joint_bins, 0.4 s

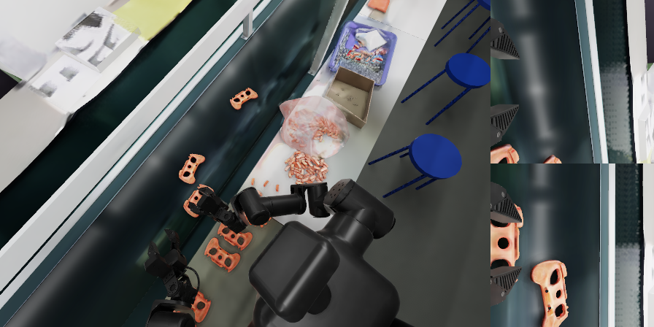R joints -8 -15 43 -120 -47 44 -58, 454 11 48, 80 12 -59, 15 -99 0, 58. L joints 19 48 1 -144 68 43 44, 429 212 104, 81 -9 -58, -11 -99 0, 59. Camera 164 23 1018, 22 -26 -94, -75 -66 0

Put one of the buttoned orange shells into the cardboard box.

122 122 138 141 126 111 130 140 128 128 128 128 128 128 128 141
